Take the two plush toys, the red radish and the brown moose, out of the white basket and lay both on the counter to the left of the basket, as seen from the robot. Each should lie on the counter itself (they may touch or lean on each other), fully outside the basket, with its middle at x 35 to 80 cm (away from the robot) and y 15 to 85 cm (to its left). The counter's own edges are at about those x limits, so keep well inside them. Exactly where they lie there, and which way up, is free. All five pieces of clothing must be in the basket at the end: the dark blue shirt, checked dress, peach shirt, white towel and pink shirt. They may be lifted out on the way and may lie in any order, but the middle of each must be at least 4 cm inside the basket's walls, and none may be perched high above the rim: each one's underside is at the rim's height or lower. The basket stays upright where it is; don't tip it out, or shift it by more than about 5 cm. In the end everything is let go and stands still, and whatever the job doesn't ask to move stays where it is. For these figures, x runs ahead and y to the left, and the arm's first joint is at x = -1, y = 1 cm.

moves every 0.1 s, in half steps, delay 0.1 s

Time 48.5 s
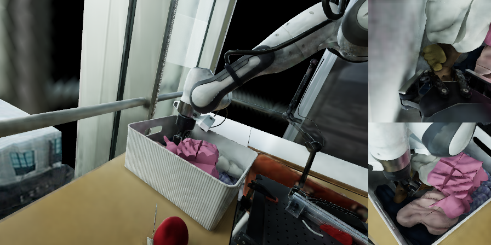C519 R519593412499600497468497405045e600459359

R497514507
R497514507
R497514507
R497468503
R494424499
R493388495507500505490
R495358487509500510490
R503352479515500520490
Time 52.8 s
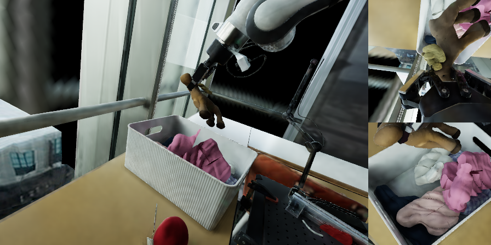C519 R514518406468593519468509406044e629422332

R454462436486522483490
R446490424491528490490
R445510421494532489490
R443514425496532489490
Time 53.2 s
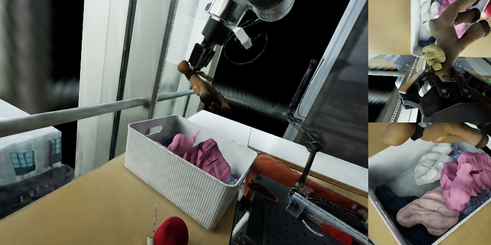C519 R509513394477596515459504409044e627422330

R444514429497534492490
R456510457501526494490
R456510457501526494490
R455510452499528493490
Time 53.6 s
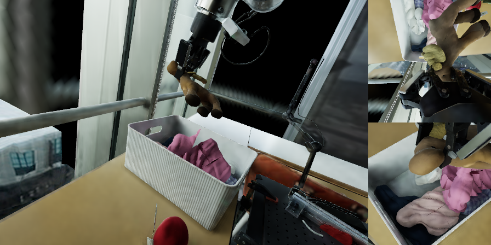C519 R503514383482597514449503414044e623424329

R448510440499530493490
R455508454501524494490
R452508451501524494490
R453510449501528494490
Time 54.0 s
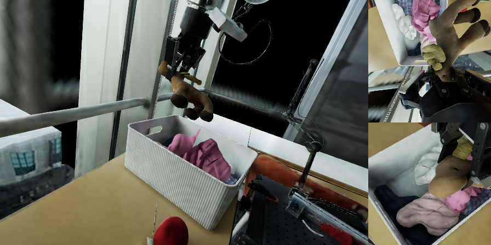C519 R498515373486598513441502420044e619425328

R446510439501532494490
R455508454502524495490
R452514451501526494490
R450518450501530492490
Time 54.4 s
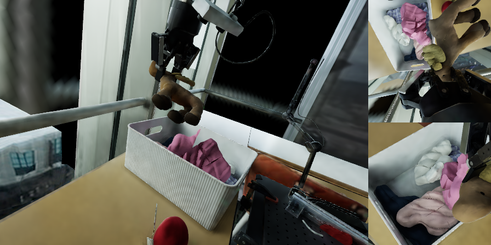C519 R493516362490599512431502427044e614428327

R445522441500534491490
R451518457502526495490
R451530457501528494490
R451540457501532492490
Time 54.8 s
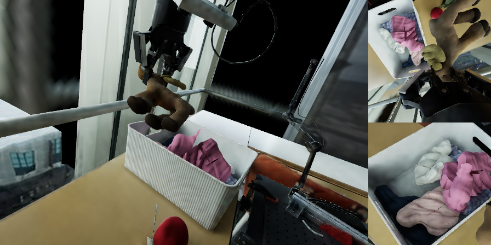C519 R489519353494599511424503435044e609431327

R451546452500536491490
R450564454501528492490
R452576459501520494490
R458586466501516494490
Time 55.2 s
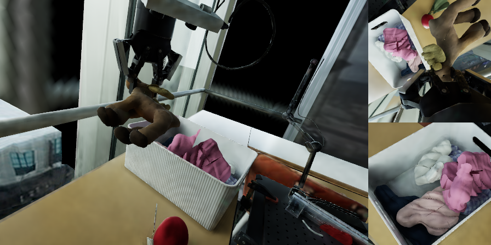C519 R484525345499600508417504445044e602436326

R466564483502512495490
R471568492503510497490
R473574497503508497490
R474588500503506499490
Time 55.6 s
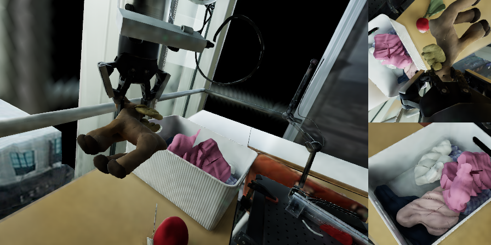C519 R482537340504600505415506447044e596442327

R473572501504506502490
R474578504504506502490
R478584506504506502490
R478594506504506502490
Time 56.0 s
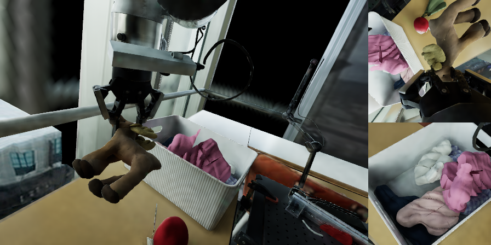C519 R481548339506600503415506447044e592446328

R480576506504506502490
R480580506504506502490
R480584506504506502490
R480594506504506502490
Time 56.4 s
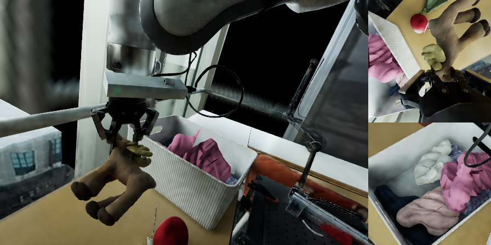C519 R481560339507600501415507448044e589451329

R481576505504506502490
R479582504504504500490
R479586504
R476590505504504502490
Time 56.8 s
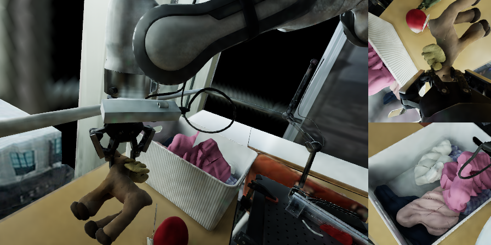C519 R482571339508600500415507448044e586456330

R478578506
R478572506
R478562506504504502490
R478556506
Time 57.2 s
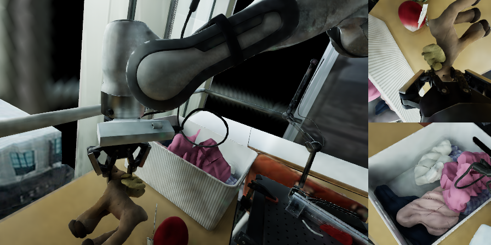C519 R482581339509600499415507448044e583461331

R478550506
R480544506
R481538505
R481534505
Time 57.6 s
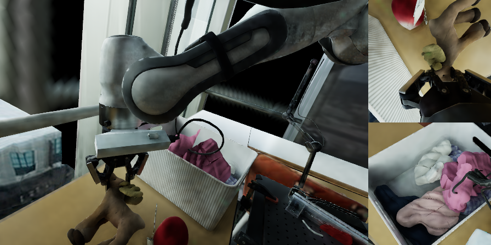C519 R481587339510600498414507449044e581466332

R481532505505502502490
R482532505
R482532505
R483528504
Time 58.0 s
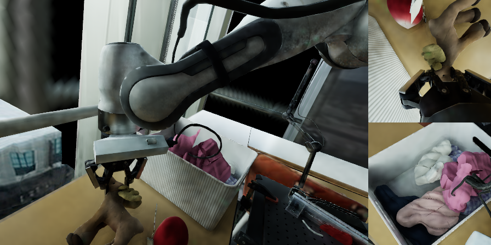C519 R481590339510599498414507449044e580468332

R483522504505502502520
R483516504505500502520
R483512504505500502520
R485512504505500502513
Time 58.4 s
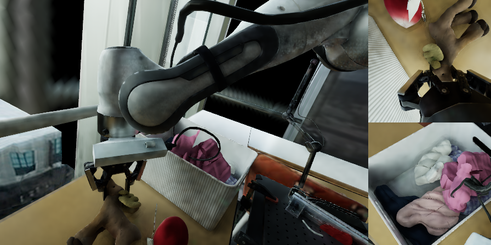C519 R481591339510599498414507449059e580469331

R486514503
R488514501
R491512500
R495508502
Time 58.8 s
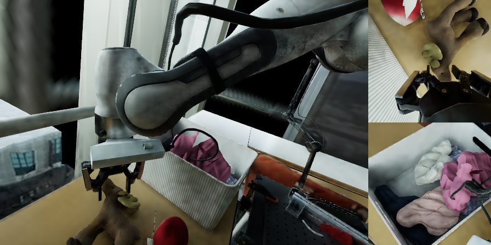C519 R479592339509600500415508448064e579470331

R497502503
R498498504
R501496503
hold
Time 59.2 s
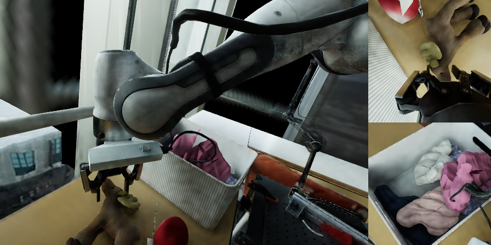C519 R479593340509600500415508449064e579471330

hold
R503498499
R503498499
R503498499
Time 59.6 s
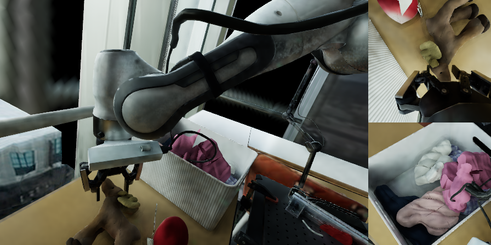C519 R479593340509600500414508449064e579470330

R503498499
R503498499
R503498499
R503498499
R503498499
R503498499
R503498499
R503498499
R503498499
R505452498
R505404498
R514362493498500499512
R525336489499500497512
R537330486499500497521
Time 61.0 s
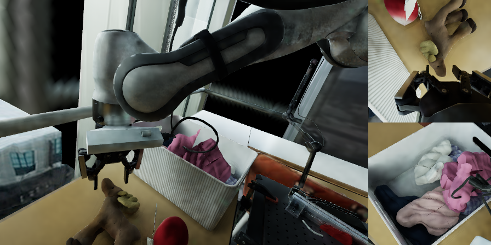C519 R476578340507600500414506450076e582464329

R546334485500498496512
R544388489498498495512
R538440493
R530484496
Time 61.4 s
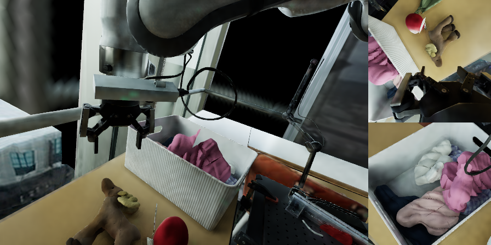C519 R479557338507600500413506450088e587453328

R523508497
R518510499
R509502500
R503496499
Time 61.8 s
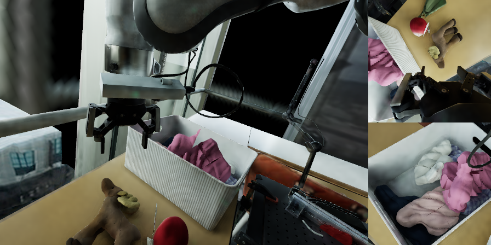C519 R482559338509600500414508450088e589451328

R498492499
R498492499
R500494500
hold
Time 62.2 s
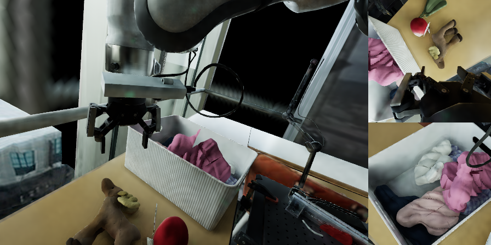C519 R482558338509600499414507449088e589451328

hold
hold
hold
hold
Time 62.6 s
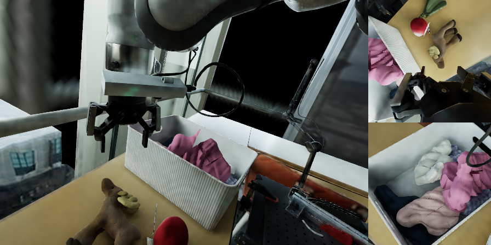C519 R482558338509600499414507449088e589450328

hold
hold
hold
hold
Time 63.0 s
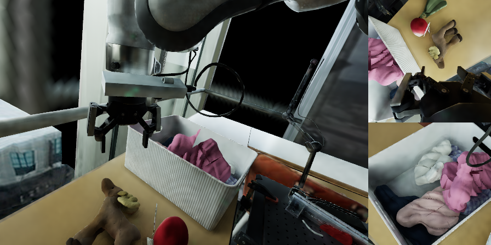C519 R482558338509600499414507449088e589450328

hold
hold
hold
hold
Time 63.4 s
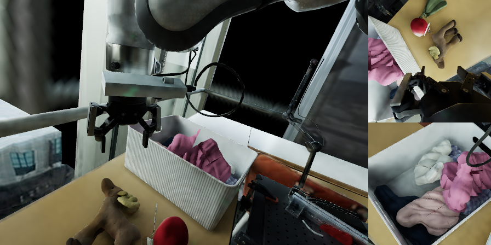C519 R482558338509600499414508449088e589450328

hold
hold
hold
hold
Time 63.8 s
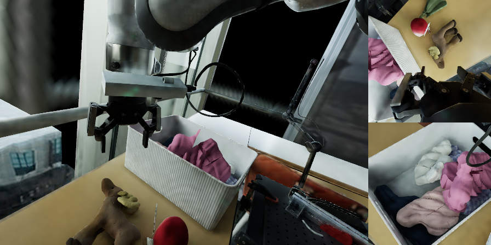C519 R482558338509600499414508449088e589450328

done
